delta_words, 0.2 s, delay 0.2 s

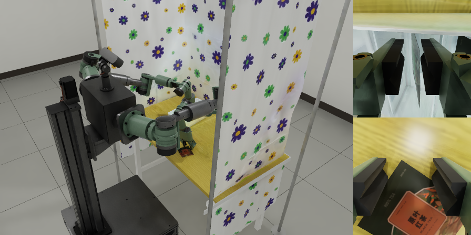R 76 1277 1542, 20 94 28, 82 0 -57, 43. L 94 1214 1797, 10 94 32, -72 29 -63, 16. Camera 1293, 0 56 83, 100 0 0

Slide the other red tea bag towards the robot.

R left 22 up 1 near 32 tipnear 1 cw 1 tipleft 1 close 1 L open 1
